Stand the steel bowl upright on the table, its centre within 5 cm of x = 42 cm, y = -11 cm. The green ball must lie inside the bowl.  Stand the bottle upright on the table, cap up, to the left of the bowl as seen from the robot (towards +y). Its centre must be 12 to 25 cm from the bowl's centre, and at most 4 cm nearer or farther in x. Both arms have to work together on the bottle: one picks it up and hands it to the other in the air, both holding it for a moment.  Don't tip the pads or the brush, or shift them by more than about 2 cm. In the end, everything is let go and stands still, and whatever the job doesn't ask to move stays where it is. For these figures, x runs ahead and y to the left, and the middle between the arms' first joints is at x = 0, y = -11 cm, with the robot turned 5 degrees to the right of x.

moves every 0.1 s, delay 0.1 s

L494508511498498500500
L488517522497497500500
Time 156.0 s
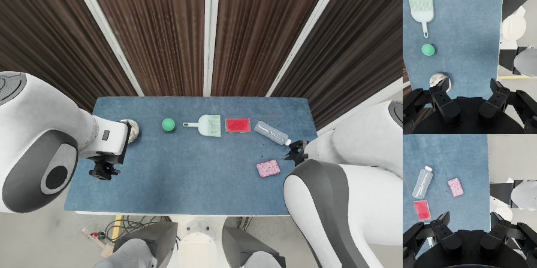C567 R563628276501600497491497400085e554540159 L438626288500600501492501400085e429540170

L484523529496496500500
L480530536493495500500
L478533541492495500500
L479533541492496500500
L478533543492496501500
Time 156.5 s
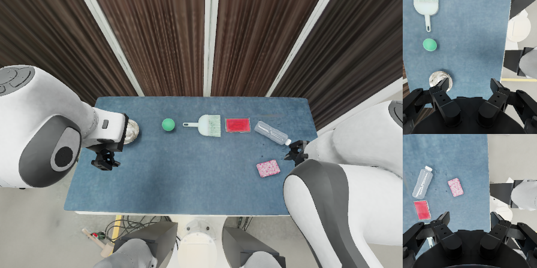C567 R563628276501600497491497400085e554540159 L433632296502600499498499400085e429537180

L478533543492497501500
L479531540492497501500
L478531541492497500500
L477532541493497500500
L478531540493497500500
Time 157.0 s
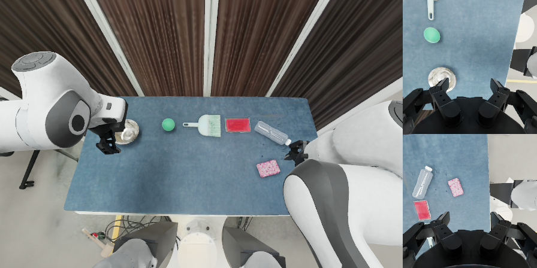C567 R563628276501600497491497400085e554540159 L426643310502600491505491401085e430533205

L479532540493496500500
L480533541493496499500
L482531540494496499500
L482532541494496498500
L482533542494496498500
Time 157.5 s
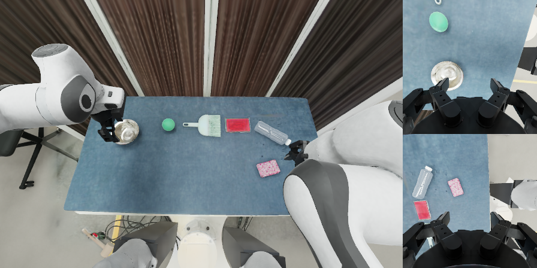C567 R563628276501600497491497400085e554540159 L418652322501599485511484402085e430535225

L483532540494496498500
L483533540493495497460
L483533540493495497460
L483532537493496497460
L482532538492496497469
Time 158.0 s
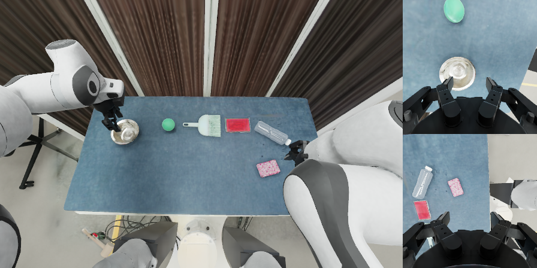C567 R563628276501600497491497400085e554540159 L412662335503598480517480404052e428543243

L483532538492496497484
L484530537493496497493
L489524529495497497500
L491521525495498498500
L493518520496498498500
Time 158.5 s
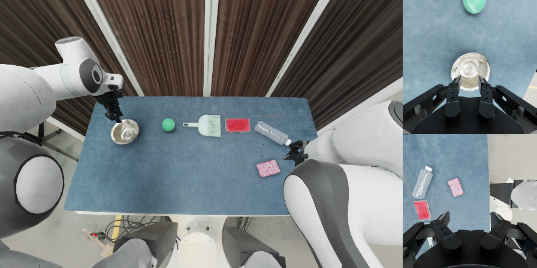C567 R563628276501600497491497400085e554540159 L406671346505596474521474406036e426552258

L494515518496498497500
L494514517496497497500
L495513514496498497500
L495513513497498498500
L497512512497498498500
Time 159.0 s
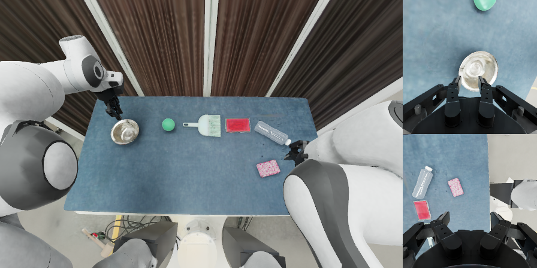C567 R563628276501600497491497400085e554540159 L403674351506596472523471407036e425558264

L498512511497498498500
L498511510497498498500
L498510509497498498500
L499509507498498498500
L500507505498498498500
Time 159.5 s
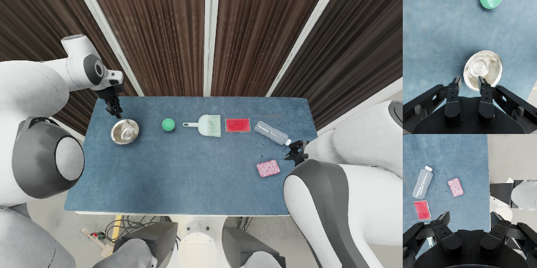C567 R563628276501600497491497400085e554540159 L402676353506595470523470407036e424561267

L501506503498498498500
L501505502498498498500
L501505502498498498500
L500505502
L500505502
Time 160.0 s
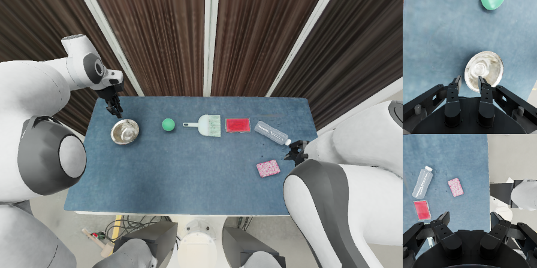C567 R563628276501600497491497400085e554540159 L402676354508595470524469408036e424563268

L500503501
hold
hold
L500498499
L500498499
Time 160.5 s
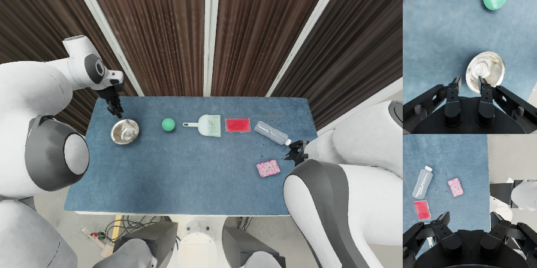C567 R563628276501600497491497400085e554540159 L402678354508595469524468408036e424565269

L500498499
L500498498
L501498499
L501498499
L501498499
L500512495
L499525491
L499538487
L500548486
L500545487
L501537490
L501526494
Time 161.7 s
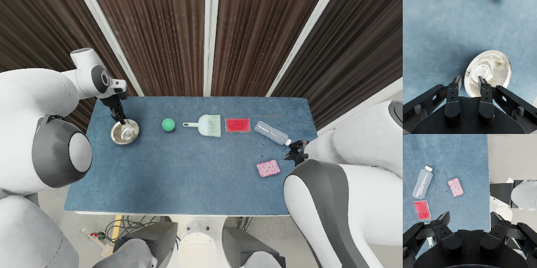C567 R563628276501600497491497400085e554540159 L402689350508594467525466409036e424567271

L502518497
L502513498503502500500
L502511499503502499500
L502509499502502499500
L503508499
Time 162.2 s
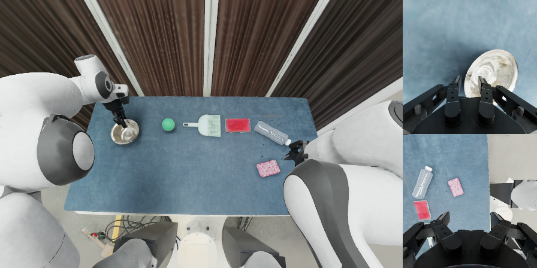C567 R563628276501600497491497400085e554540159 L402693349508594468526467409036e424568272

L502507499502502499464
L502507499502502499464
L502508499502502499466
L502507499502501500482
L502508499502501500488
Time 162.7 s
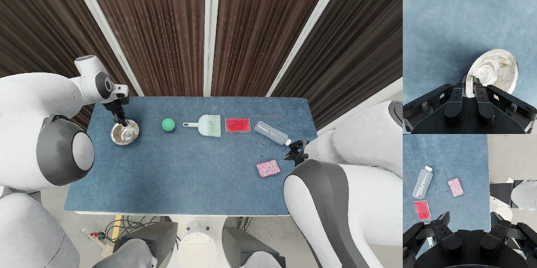C567 R563628276501600497491497400085e554540159 L402693348509594467524466409009e424568271

L502509501502500500491
L502509501502500500492
L502509501502500500492
L507488499
L513467497
L526463492
L537461485500500500492
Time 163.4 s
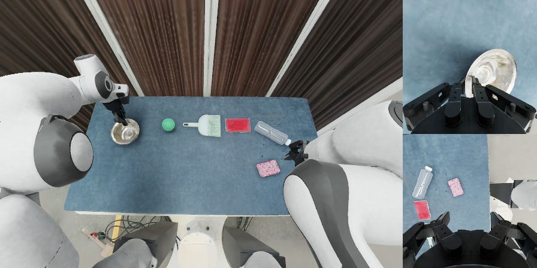C567 R563628276501600497491497400085e554540159 L404690349509595469523468408008e425565270

L544465479
L548472474497499501492
L548477472497499501492
L547480472497498501492
L546481473497498501492
